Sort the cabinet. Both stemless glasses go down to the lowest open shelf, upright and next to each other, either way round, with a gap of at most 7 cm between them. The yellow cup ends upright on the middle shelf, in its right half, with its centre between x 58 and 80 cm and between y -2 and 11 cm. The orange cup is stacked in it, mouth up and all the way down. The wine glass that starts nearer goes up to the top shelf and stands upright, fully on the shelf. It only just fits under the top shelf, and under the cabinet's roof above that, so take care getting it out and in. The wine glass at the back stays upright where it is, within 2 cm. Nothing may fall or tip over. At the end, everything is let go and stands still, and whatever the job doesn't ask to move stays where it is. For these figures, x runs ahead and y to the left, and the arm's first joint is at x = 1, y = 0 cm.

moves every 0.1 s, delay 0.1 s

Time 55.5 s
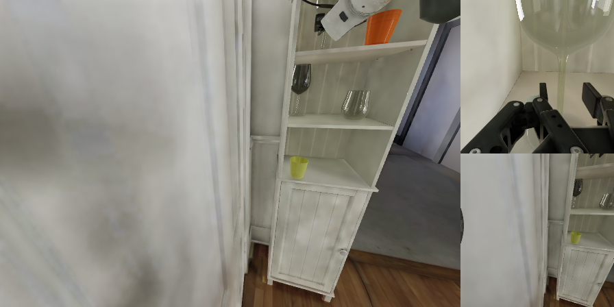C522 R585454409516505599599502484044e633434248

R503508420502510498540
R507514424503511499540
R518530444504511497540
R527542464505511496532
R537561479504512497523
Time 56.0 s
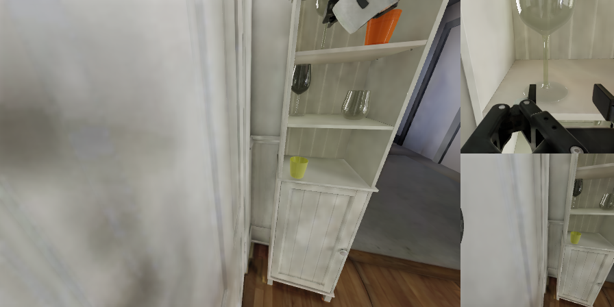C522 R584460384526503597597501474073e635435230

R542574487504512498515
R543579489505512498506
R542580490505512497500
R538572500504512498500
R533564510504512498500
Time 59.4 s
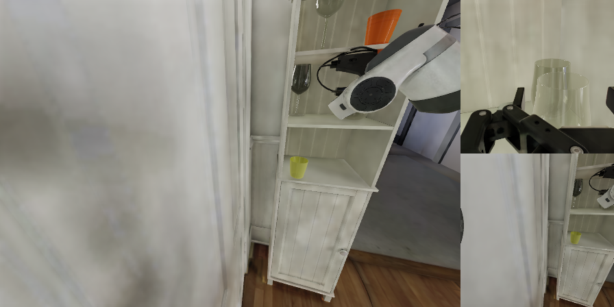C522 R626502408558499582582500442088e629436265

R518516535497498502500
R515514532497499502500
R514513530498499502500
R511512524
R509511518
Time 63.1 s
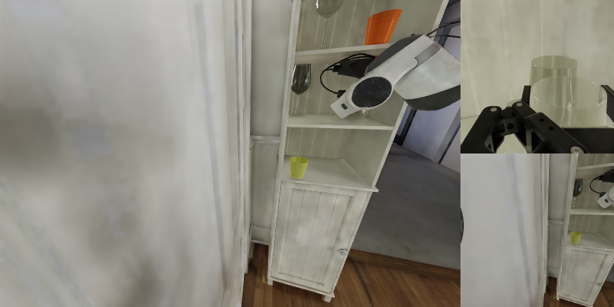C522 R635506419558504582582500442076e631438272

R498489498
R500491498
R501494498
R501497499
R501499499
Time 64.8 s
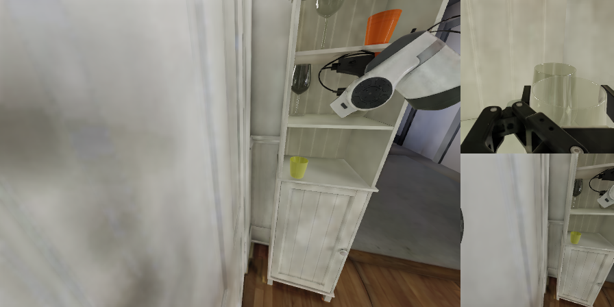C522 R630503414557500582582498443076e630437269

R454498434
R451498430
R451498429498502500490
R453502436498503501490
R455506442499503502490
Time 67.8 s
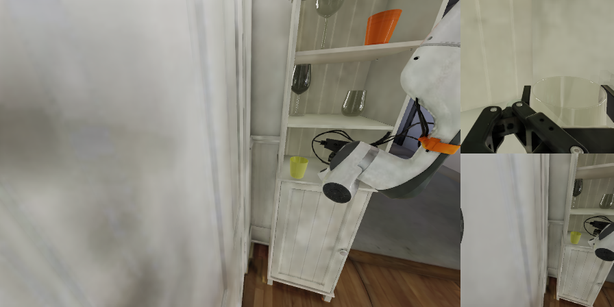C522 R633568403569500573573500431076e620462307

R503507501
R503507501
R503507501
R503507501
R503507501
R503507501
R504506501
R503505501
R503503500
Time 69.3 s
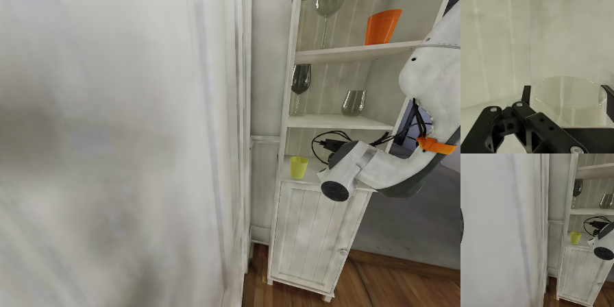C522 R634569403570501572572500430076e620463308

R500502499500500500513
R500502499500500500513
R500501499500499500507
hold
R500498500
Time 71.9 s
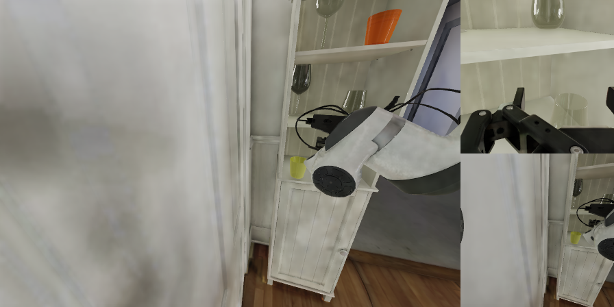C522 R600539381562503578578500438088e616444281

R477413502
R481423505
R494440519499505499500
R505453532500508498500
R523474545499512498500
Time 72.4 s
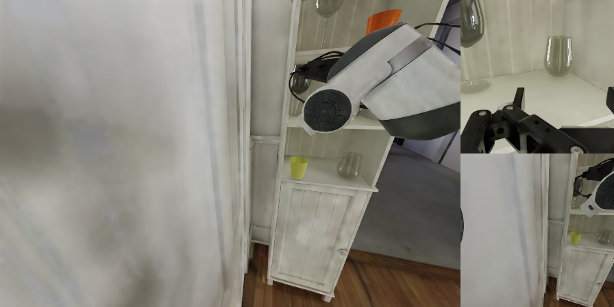C522 R593507385562501578578501438088e621437266

R537489554499515498500
R545500561498517498500
R547504566499517498500
R546505567499517498500
R545504567499517498500
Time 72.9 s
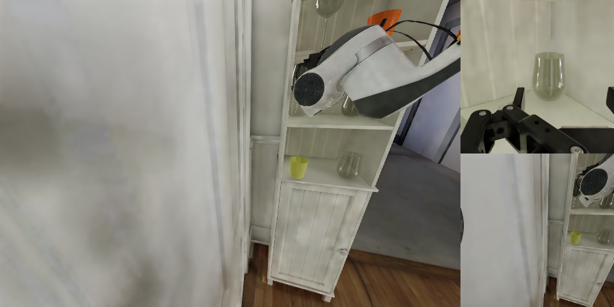C522 R610501403575502566566501425088e622440276

R541504562499516498500
R537503556499514498500
R525504543499511498500
R516503531499508498500
R505503515499504498500
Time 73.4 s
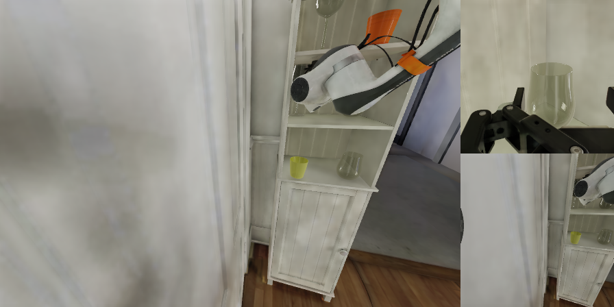C522 R627502422584502554553501416088e621448291

R498501504
R496500499
R496499498
R496499498
R496499498
R496499498
R496500498
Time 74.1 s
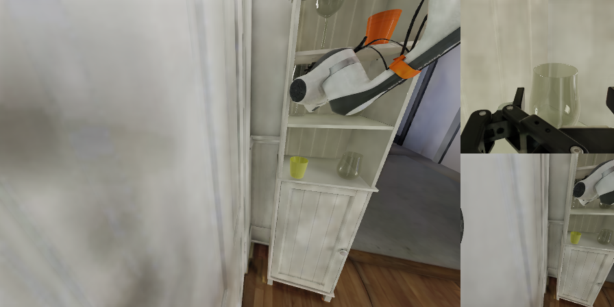C522 R628503424585502552552501415088e621450294

R496500499
R497501501
R499501502
R500501502
hold
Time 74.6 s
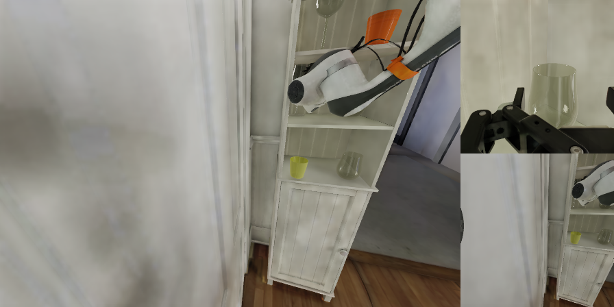C522 R627503424586501551551499414088e621450294

hold
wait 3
R505501508501499501500
R510502515
R522505523
R533509529
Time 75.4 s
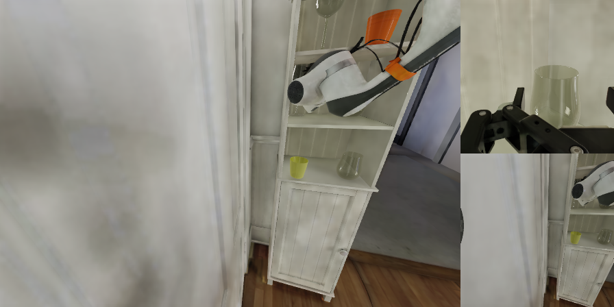C522 R628502425586500551551500414088e621451295

R538511530
R538511529
R532510526
R527508523500497502500
R522507520500497502500
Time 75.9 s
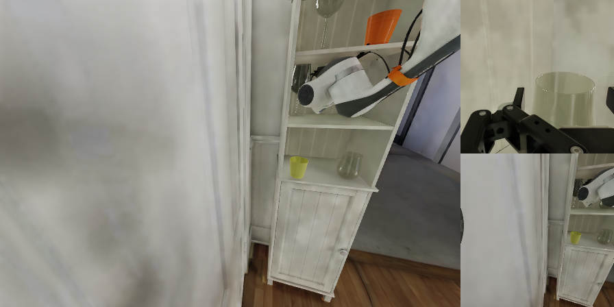C522 R642504434586500550550499414088e624453299

R521507518500497502500
R516506513
R511505509
R506504503500499503500
R502503498
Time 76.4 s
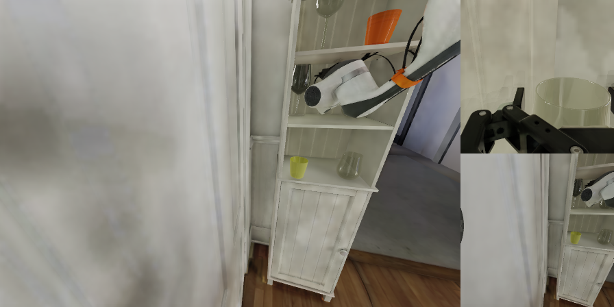C522 R649506437586500551551499414088e626455301

R501503498
R501503498
R501503498
R501503498
R501503498
R502503497
R502502497500500502460
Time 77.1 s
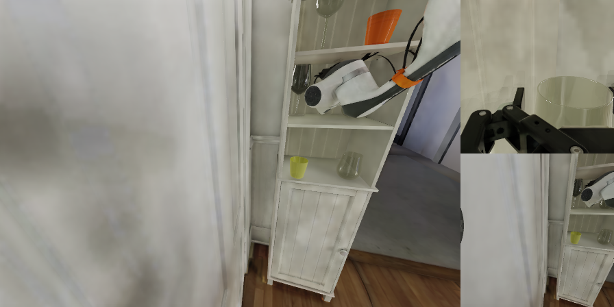C522 R649506438586500552552499415088e626455301

R503501496500500501460
R502501496500500501460
R501501496500500501460
R500501497500501500460
R500501498499501500460
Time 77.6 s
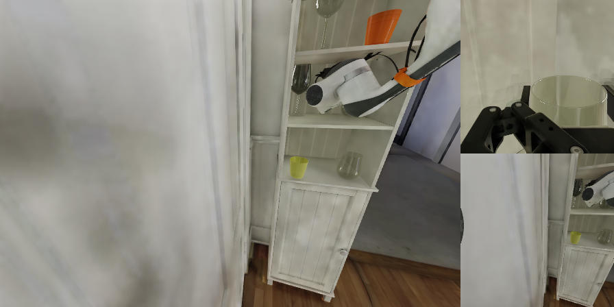C522 R649506437585502552552501415077e626454300

hold
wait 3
R498497497
R497493494498501500490
R496490494
R494487494
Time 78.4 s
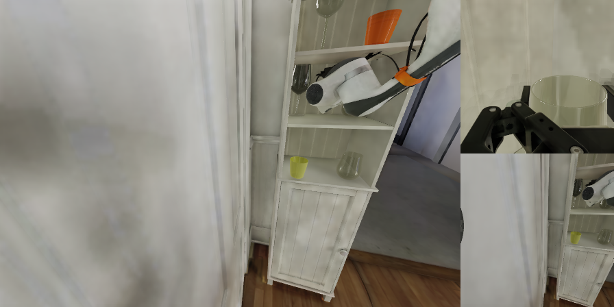C522 R649506437586503551551501414077e627454300

R494487498500499498490
R495487502
R496489502
R497489503
R497489503
R497489503
R497489503
R497489503
R497489503
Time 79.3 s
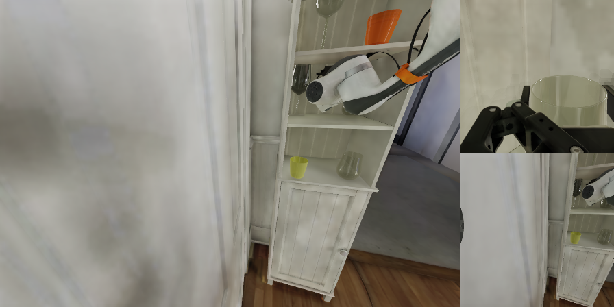C522 R649505436586504551551500414077e626453299

R497491503
R498493503
R499496503
R500498502
hold
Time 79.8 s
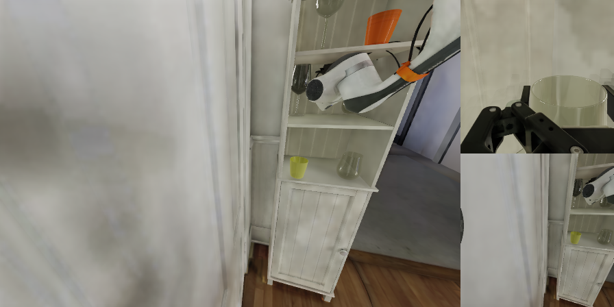C522 R648503436585502552552499415077e626452298

hold
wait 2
R495500493501500500490
R489500486
R474500476501497501490
R461500468501495501490
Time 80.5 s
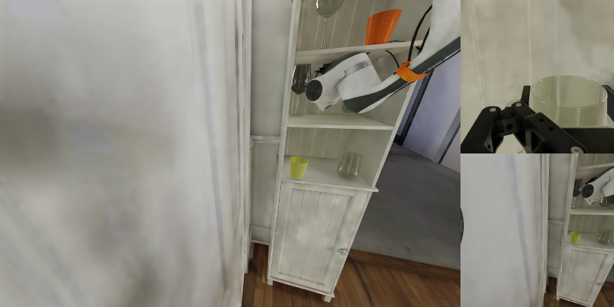C522 R646502435585501552552499415077e626452297

R449499455501493502490
R443498445502491502490
R444499434501489503490
R449501427501488503490
R457503421500488504490
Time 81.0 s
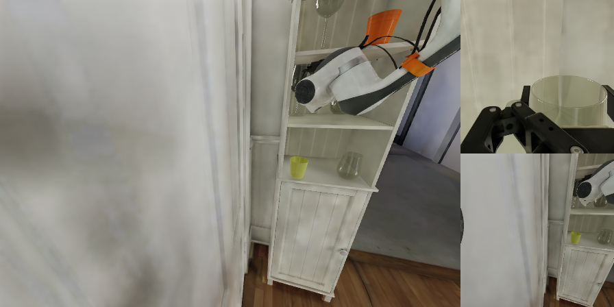C522 R624501424579500562562499421077e622447289

R462503418500488504490
R465503416500488503490
R465502416500488503490
R466503419500488503490
R467503422500488504490
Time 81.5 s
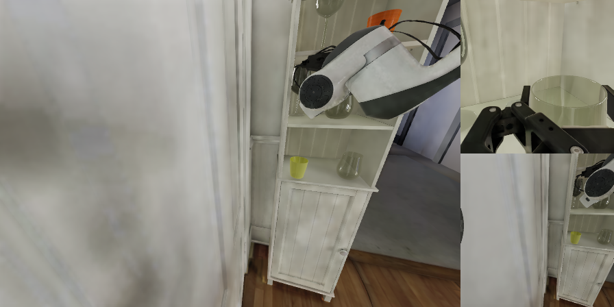C522 R604501400567500574574499433077e622438271

R472512432501486503490
R477521441502484502490
R491544461501485502490
R503561479500486503490
R512577490500485502490
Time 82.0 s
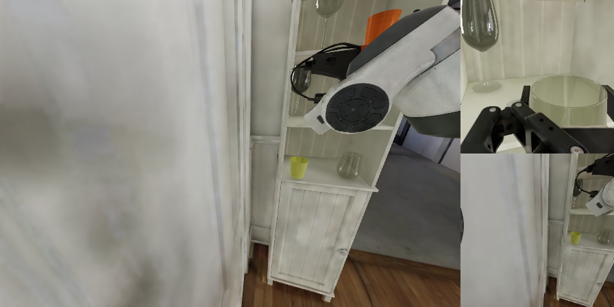C522 R591508379552499585585499448077e624435259

R516588494501484502490
R517598496500483502490
R517604495499483503490
R515599498499485504490
R513593501499487504490
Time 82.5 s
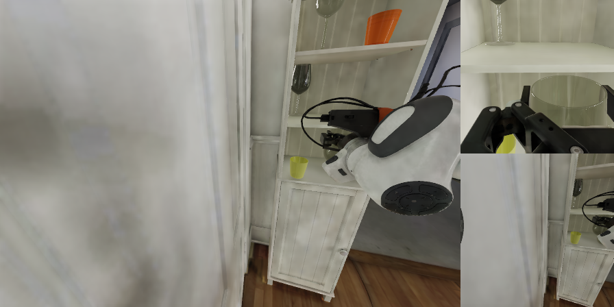C522 R595539377532498595595498468077e620439270

R513581513498489504490
R515572524497491504490
R517550542497495503490
R518530557498498501490
R517515567
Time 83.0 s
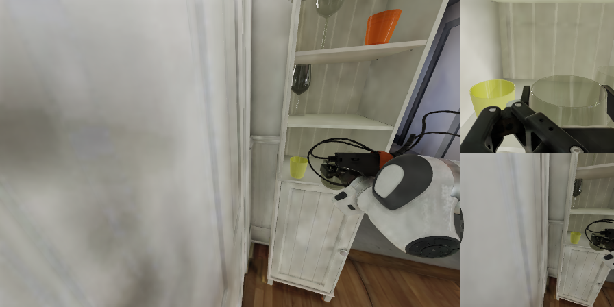C522 R599564383517501598598497483077e615450291

R516508572498501502490
R514507566498501502490
R513507558498501502490
R509515540499501502490
R506522526500501502490
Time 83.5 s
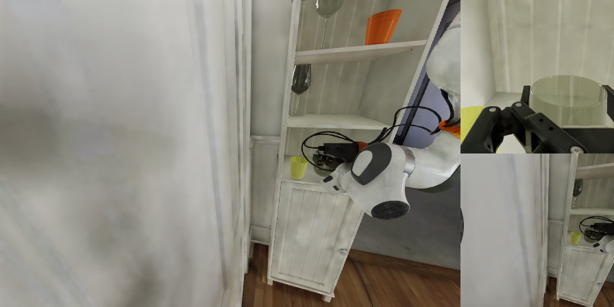C522 R604564406517499599599499483077e618455299

R504524512499502502490
R504522504498502502490
R505514499498502502490
R506506496498502502490
R506505496498502502490
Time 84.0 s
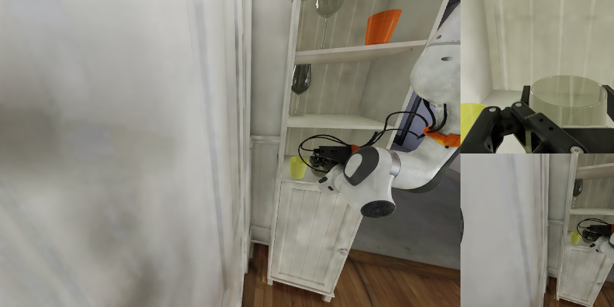C522 R604569410518499598598499482077e617460304

R506505496498502502490
R506505496498502502490
R506505496498502502490
R506505496498502502490
R506505496498502502490
R506505496498502502490
R506505496498502502490
R505505496
R504505496
R503505496
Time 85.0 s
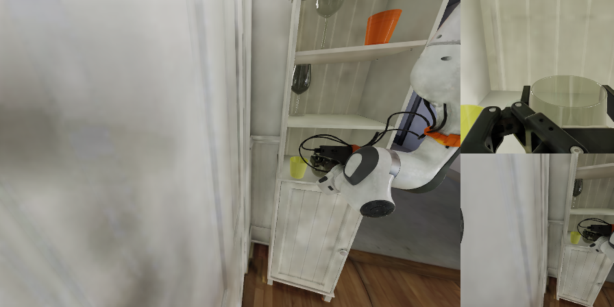C522 R605569410519499598598500481077e617460304

R502505496
R502504497
R501504497
R501504497
R500504498
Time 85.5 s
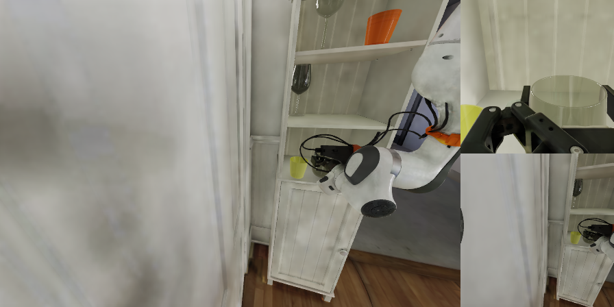C522 R606569410520500598598500480077e618459303

R500504498
R500504498
R499504499
R498504500499499500514
R497504502
R497504502499499500512
R497501503500499500506
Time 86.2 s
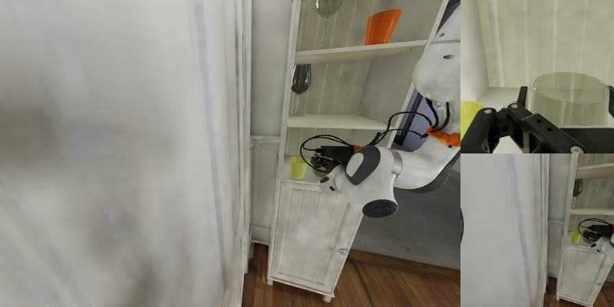C522 R606571409519502598598500481085e618459303

R496496506
R496494507
R496493507
R496493507
R496493507
R496493507
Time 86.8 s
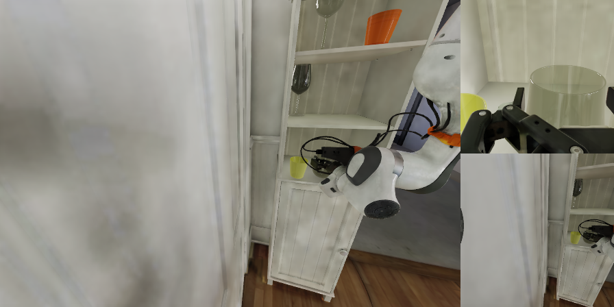C522 R606572409519504598598500481088e618459303

R496494505
R497491493502500499500
R497489481502501500500
R496486465
R497484452
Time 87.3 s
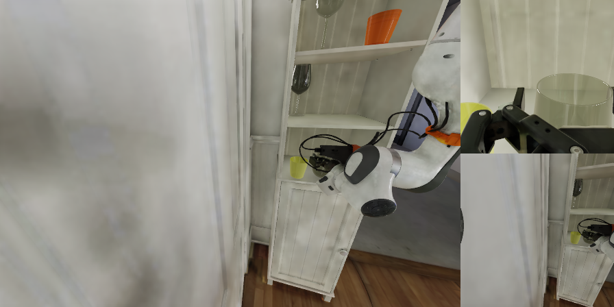C522 R605570409519501598598501481088e618459303

R491484439
R486484431501501499500
R476494436499501499500
R470505445497500498500
R461514465495498499500
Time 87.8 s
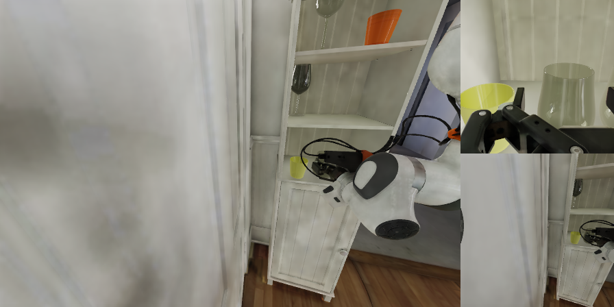C522 R597568391520502598598500480088e614455297

R455518482493496499500
R452522497492495499500
R449527507490494499500
R458524509491496499500
R468521509492497498500
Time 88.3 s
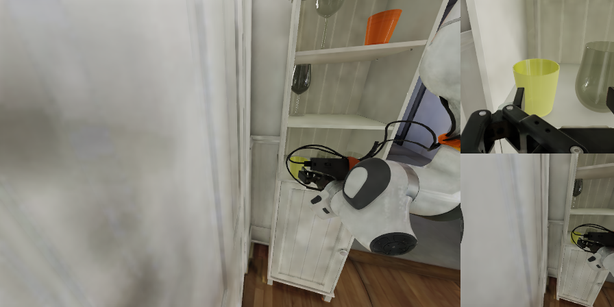C522 R579573385512510599599501488088e609455295

R483513503495498498500
R495506499498499498500
R499503497
R499503496
R499503496
R499503496
R499503496
R499503496
R500503497
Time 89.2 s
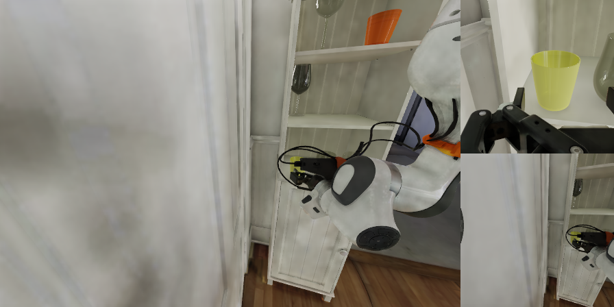C522 R574576387510513599599501490088e608457297

R501503497
R502502499
R502501500
hold
hold
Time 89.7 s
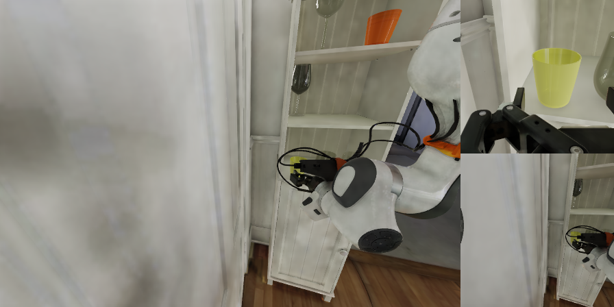C522 R574576386510513599600499490088e608457297

hold
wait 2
R499505510499500500500
R498510519
R498514533
R497517544
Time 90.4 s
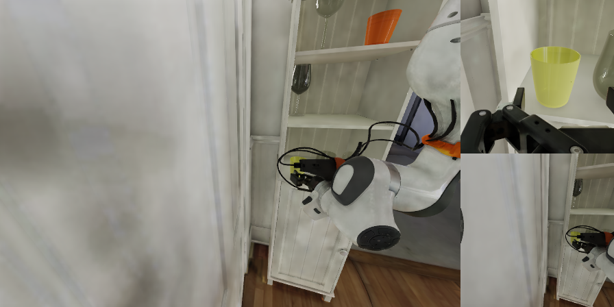C522 R575577388511514598599499489088e608458297

R497516548
R498515548499498500500
R499512544
R499509541
R499506537
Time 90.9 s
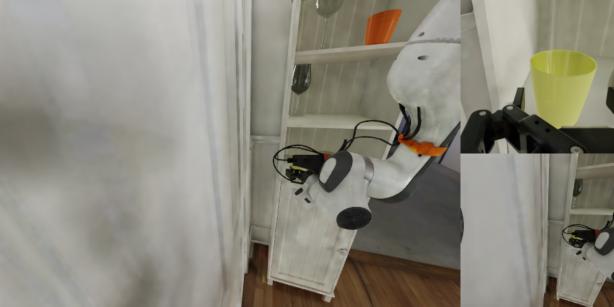C522 R576580402511515598599499489088e608462302

R499506534
R499505526
R499505519501498500500
R500503510501499501500
R500502503
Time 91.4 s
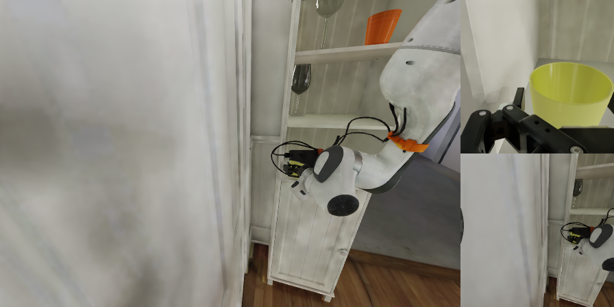C522 R577580411511515598599499489088e609465305

R500502502
R500501502
R500501502
R500502502
R500502502501499501460
R500502502501499501460
R500502502501499501460
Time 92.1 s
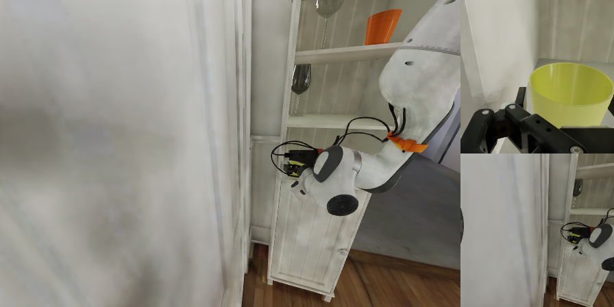C522 R577580411511515598599499489080e609465305

R500502501501499501460
R500502501501499501460
R500502500501500501460
R500502500501500501460
R500502499
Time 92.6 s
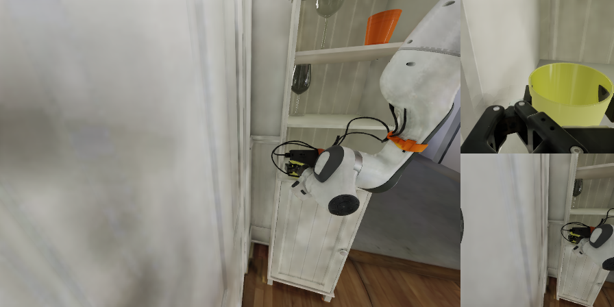C522 R577580412510514598599499490072e610465306

R500502499
R500502499
R500502499
R501497497499500499490
R503493494498500499490
R503490494
R503486495
R501487497
R500488499499500500490
R500488500
R501488500
R501488500
R501488500
R501488500
R501488500
R501489500
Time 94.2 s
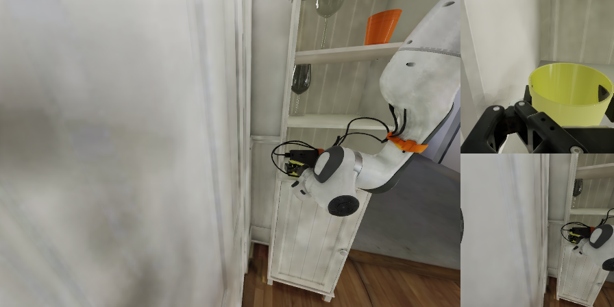C522 R576579412510514599599500490072e610465306

R502491499
R503495498
R503499497
R503501497
R502502498
